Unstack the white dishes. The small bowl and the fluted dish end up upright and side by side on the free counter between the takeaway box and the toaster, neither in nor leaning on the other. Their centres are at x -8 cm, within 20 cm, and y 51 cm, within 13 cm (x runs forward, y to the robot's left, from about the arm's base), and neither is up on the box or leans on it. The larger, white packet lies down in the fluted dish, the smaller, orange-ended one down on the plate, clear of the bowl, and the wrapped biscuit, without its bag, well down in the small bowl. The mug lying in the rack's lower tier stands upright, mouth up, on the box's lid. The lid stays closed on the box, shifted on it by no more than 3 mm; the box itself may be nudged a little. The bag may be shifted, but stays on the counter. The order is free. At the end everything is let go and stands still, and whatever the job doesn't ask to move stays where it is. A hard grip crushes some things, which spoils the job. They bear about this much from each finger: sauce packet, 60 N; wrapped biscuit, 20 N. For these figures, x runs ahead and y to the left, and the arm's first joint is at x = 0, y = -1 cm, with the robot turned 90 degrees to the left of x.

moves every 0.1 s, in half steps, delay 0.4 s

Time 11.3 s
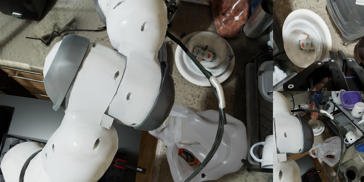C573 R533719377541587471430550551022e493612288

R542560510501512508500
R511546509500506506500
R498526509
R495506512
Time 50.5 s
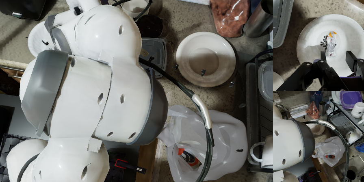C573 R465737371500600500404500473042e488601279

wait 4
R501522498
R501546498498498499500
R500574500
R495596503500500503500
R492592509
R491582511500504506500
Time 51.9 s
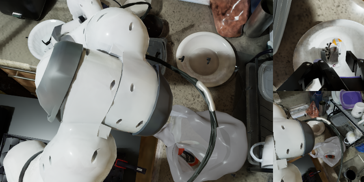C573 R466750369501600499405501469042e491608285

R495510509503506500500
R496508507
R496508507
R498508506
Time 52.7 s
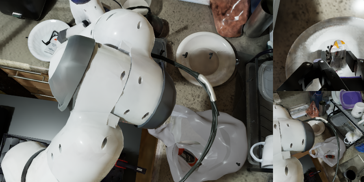C573 R465755371500600499405500470042e493612288

hold
hold
R500500500500500500460
R500500500500500500460
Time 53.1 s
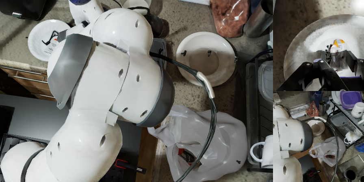C573 R465756371500600500404500471042e492612289

R500500500500500500461
R500500500499500502471
R498500499499500502475
R498500499499500502476
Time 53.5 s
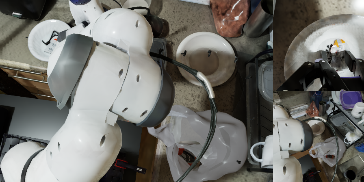C573 R465756371500600500404500471034e492612289

R498502499499500502477
hold
hold
hold
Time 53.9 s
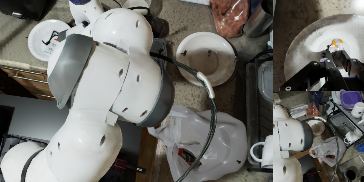C573 R465756371500600500404500472023e493612288

hold
R500474497
R503446497
R505406497
R513374490
R547358480498504493490
R574356469497512492490
R623398453494528489490
R657438443494542489490
R677472439492550491490
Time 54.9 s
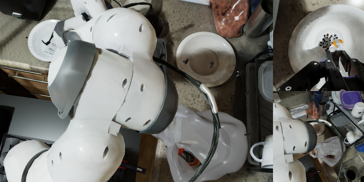C573 R464743375495600502404496474023e493608282

R680488441494554495490
R679492446494558495490
R677488457495562496490
R676484467495564496490
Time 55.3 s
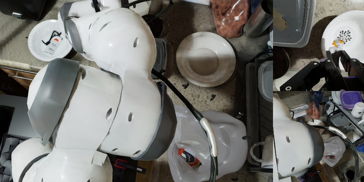C573 R481730373497600502401498489023e491601273

R672482472497564497490
R670484475496564499490e521516500
R668488476496564502490e530524505
R669494479496564502490
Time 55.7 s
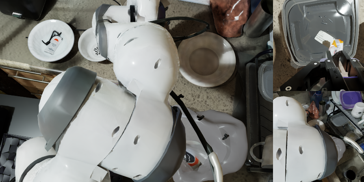C573 R509731366499600501402499518023e494600268

R668496483495564503490
R655522488496562505490
R647546492496560505490
R602580501496546505490
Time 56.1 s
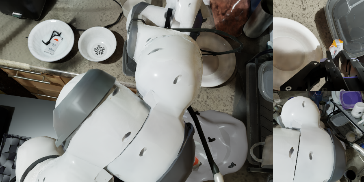C573 R541729361501600502415500552023e500604266

R563602507496534505490
R528600511497520503490
R514588515497512500490
R511564515500506497490
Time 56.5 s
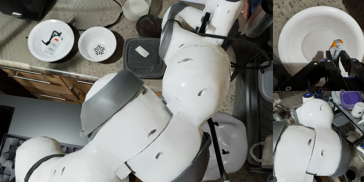C573 R565734357501600501433500575023e507611268

R514546512500504494490
R513530509500502494490
R512522508500502494490
R512510508
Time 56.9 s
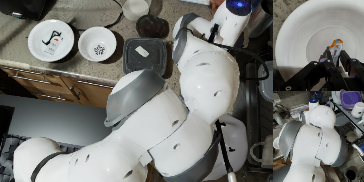C573 R567750357497600500440498580023e513621271

R510502506500502494490
R510498506500502494490
R509496505498500493490
R509496505498500493490
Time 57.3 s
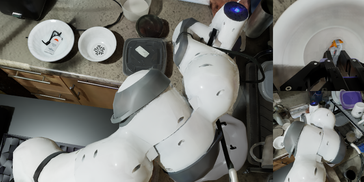C573 R567755357497600500440498580023e515624273

R507496504500500494490
R505496504
R504496501
R504496498
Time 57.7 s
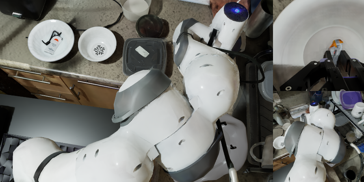C573 R568755358498600500440498580023e515625273

R503496497
hold
hold
hold
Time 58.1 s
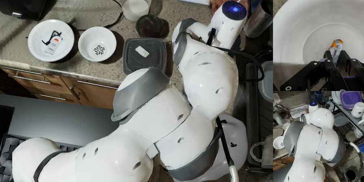C573 R568755358499600500440500580023e515625274

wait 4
R497498497498500499517
R497498497498500499517
R497500497497500500517
R497500497499500502509
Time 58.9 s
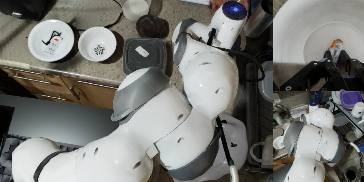C573 R569754358500600500440500580023e515625274

R495502496
R498502496
R498500496
R497500497
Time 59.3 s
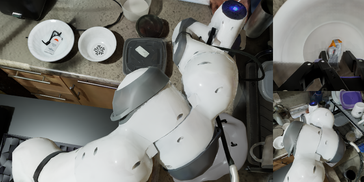C573 R569754359500600500440500580040e515625274

R497500497
R497500497
R497500497
R495474493499504502518
R495450490499510502518
R493408483500518500514
R487374475502524501505
R477360444500534503500
R471360414500542503500
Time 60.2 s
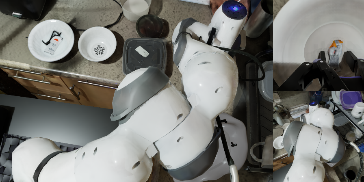C573 R569754358500600500441501581048e514624273

R462382375500552503518
R456404349500558503518
R451428331499560502514
R447440325500560500505
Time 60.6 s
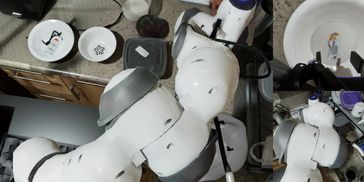C573 R569735354501600500454501589058e508612268

R448450328503558497500
R451456331504556495500
R452466332504552493500
R455474332504548493500
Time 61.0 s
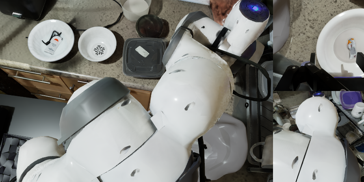C573 R565723331498600498482502598075e495598259

R458484332503542490513
R463492331503536490513
R467508337503530490510
R471520343502528491500
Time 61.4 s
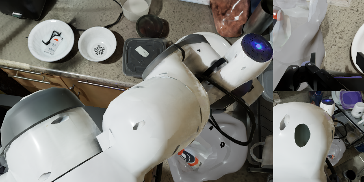C573 R559718305496600498510503599075e478588252

R478560378504520493500
R488594413504512493500
R497618455505504494500
R507634482504498495500
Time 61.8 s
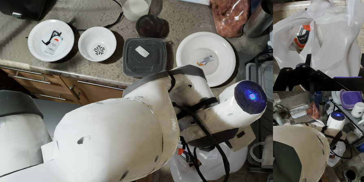C573 R553719279497600498531503595088e466585250

R516618500504496495500
R521598513505496497500
R523564517507498498500
R527534518505498497500
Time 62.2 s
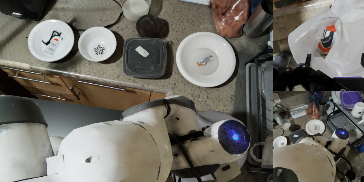C573 R548733266499600497537503593088e469585247

R532512517504498495500
R534502516502498494500
R532502515502498494500
R529502515504498495500
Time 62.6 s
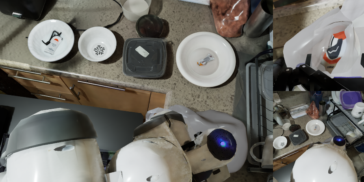C573 R547745266497600498537503593088e480588245

R524504512
R515506510
R508506507
R503504503
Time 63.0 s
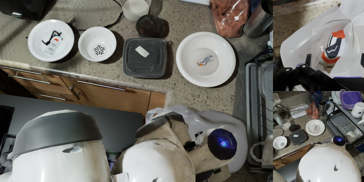C573 R549744266499600498537502593088e482589244

hold
hold
hold
hold
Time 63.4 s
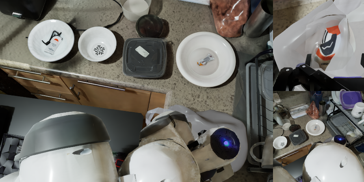C573 R551745268500600500537500593088e484590244

hold
hold
hold
hold
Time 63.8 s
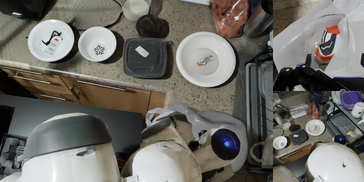C573 R551745268500600500537500593088e484590244

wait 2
R499516492498496499500
R502536483498494499500
R502550483
R498562490
R496558502
R498550509
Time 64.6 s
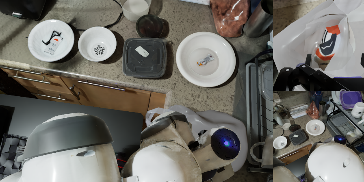C573 R552746267500600499534501594088e486591243

R502534510
R505522510
R506514508
R505512507
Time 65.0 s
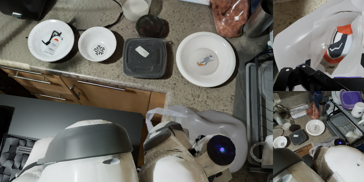C573 R551751264501600499532501595088e490593242

R505512507
R505512504
R503510505
R502508504
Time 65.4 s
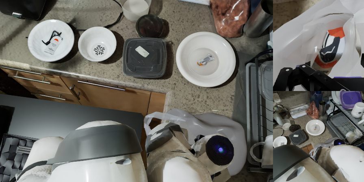C573 R551754265500600500532500595088e493594242

R502504501
hold
hold
hold
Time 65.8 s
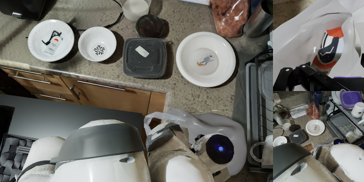C573 R551755266500600499534501594088e494595242

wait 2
R498498493
R498498487
R494498482
R493498478
R493498481
R492498485
R491498489
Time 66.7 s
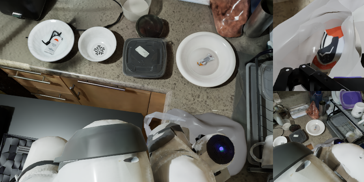C573 R552755265500600499535501594088e494595242

R491498492
R491498492
R492496493
R495496496
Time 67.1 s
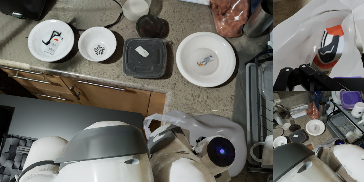C573 R552755264500600499535501593088e494595242

R497494500
R499494502
R500494503
R499494502
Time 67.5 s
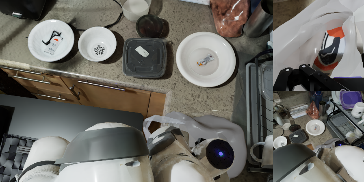C573 R551756262500600499534501594088e494595241

hold
hold
hold
hold
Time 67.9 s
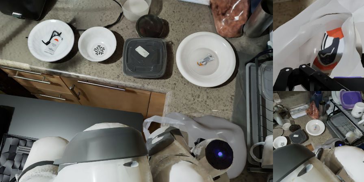C573 R551755263500600500534500594088e494595241

hold
R500506500
R499512502
R497516500
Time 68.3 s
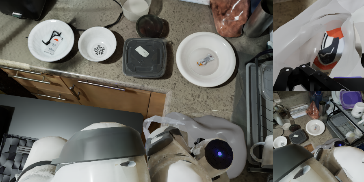C573 R551755262501600499534500594088e493595241

R497522500
R500522500
R502520501
R505518504
R506516505
R506516505
R506516505
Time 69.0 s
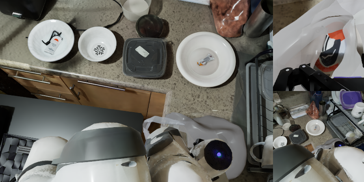C573 R550756262500600499534501594088e494595241

R505514507
R506510505
R507506504
R509502502
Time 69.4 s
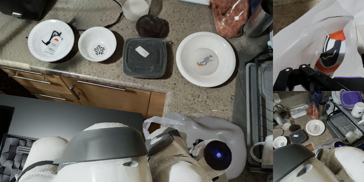C573 R550756262500600499533501594088e494595241

R507500501
hold
hold
hold
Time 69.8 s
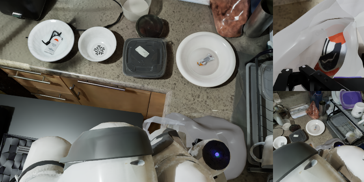C573 R550758262500600499534500594088e496596242

hold
hold
R499480502499498502500
R499462504496498502500
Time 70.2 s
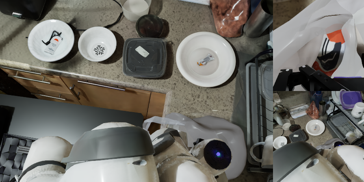C573 R551758263500600500534500594088e495596242

R499442507495496503500
R496426505492498503500
R494424489482494506500
R490430475472490508500
R486446464464486511460
R487458460460486513460
R490468457458486512460
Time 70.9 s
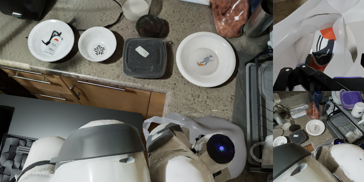C573 R552752265500600497533503594088e492594243

R494472455457486510460
R494476452455486512460
R495478454455486512460
R497494455461490511460
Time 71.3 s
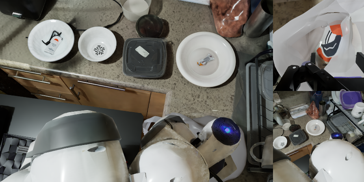C573 R550746261496598479525521594065e487591245

R495510456468492509465
R494528461479496509475
R492540464488498508485
R494540471492500506495
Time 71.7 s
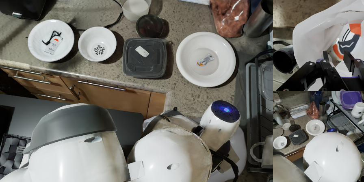C573 R550744255494592461518539590030e487591247

R494534476496500505500
R498522487
R500512497
R502504501
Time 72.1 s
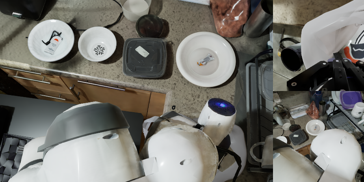C573 R549747249493587452515549586000e491594248

R500502503
hold
hold
hold
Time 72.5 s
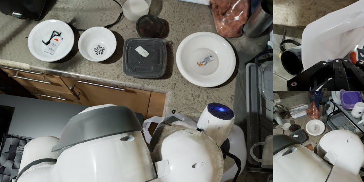C573 R549750247492586450514550585000e495596248

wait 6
R499506502
R499512502
R500518500
R501520498
R503522497
R505522497
